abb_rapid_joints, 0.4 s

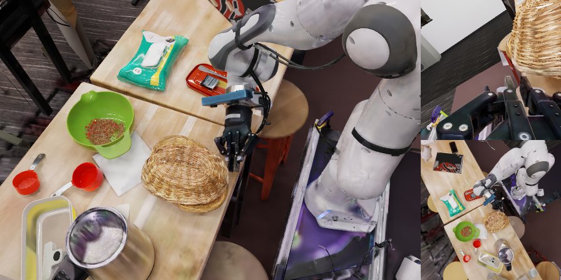R joints -3 -1 -24 -150 50 83 56, 289 92 62, -21 95 -22, 84 6 -53, 14. Camera 215 482 848, 17 -49 -86, -95 -33 -1
MoveAbsJ [-3.1,-0.6,-23.5,-150.1,49.7,83.3,55.5], vmax, fine, tool0;
g_MoveTo 13.7;

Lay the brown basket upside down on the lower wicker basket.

MoveAbsJ [-6.7,-2.4,-25.4,-149.9,43.6,84.2,55.2], vmax, fine, tool0;
g_MoveTo 13.1;
